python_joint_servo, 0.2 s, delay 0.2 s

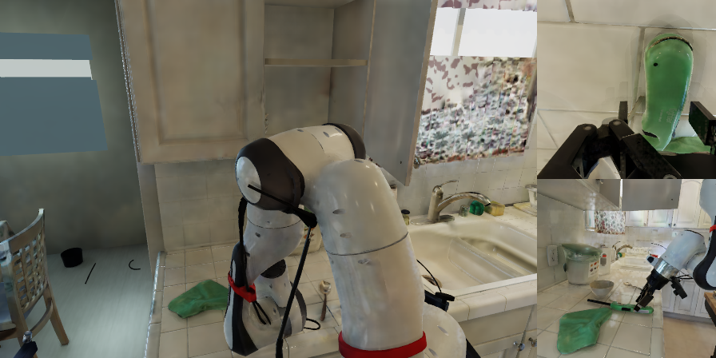R joints 32 23 -12 -155 12 207 5, 490 114 29, 50 1 -87, -7 100 -2, 60. Camera -268 257 730, 92 -22 -31, -24 -97 0
arm.servo_j([0.551, 0.406, -0.203, -2.700, 0.218, 3.614, 0.082])
arm.gripper.move(0.060)

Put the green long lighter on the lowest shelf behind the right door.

arm.servo_j([0.521, 0.438, -0.180, -2.690, 0.181, 3.640, 0.129])
arm.gripper.move(0.059)
